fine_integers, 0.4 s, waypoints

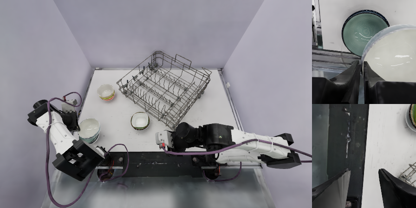R 31 -46 225, 0 70 -72, 100 7 6, 44. L 140 438 171, 32 1 -95, 16 -99 4, 4. Camera -111 10 853, 51 0 -86, 0 -100 0
3093,-4612,22455,-16923,-18632,-7519,4387,14037,43773,17131,30760,2517,4990,354

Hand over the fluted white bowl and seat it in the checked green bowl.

3093,-4612,22455,-16923,-18632,-7519,4470,13454,46899,16058,30706,3795,5334,0
